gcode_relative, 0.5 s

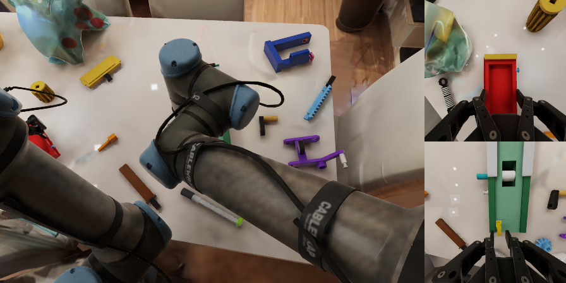R 404 158 117, -1 2 -100, 26 -97 -2, 30. L 368 704 55, 11 14 -98, 79 -62 0, 70. Camera 84 12 758, 45 15 -88, 16 -98 -8

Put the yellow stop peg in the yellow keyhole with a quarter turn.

T1 G91 G1 X0.4 Y-0.2 Z-10.3 A-0.2 B-0.1 C0.0 S30.0
T2 G91 G1 X0.0 Y0.0 Z0.0 A0.0 B0.0 C0.0 S30.3
